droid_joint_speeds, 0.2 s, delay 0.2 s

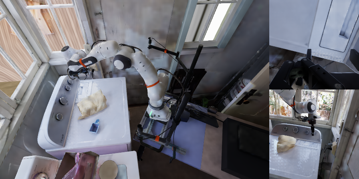R joints 1 40 8 -73 -16 112 58, 735 54 150, 0 -15 -99, 71 69 -10, 73. Camera -124 664 1041, 29 -58 -76, -90 -44 0

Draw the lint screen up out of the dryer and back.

[-0.02, 0.01, 0.03, -0.13, 0.11, 0.21, 0.09, 0.18]
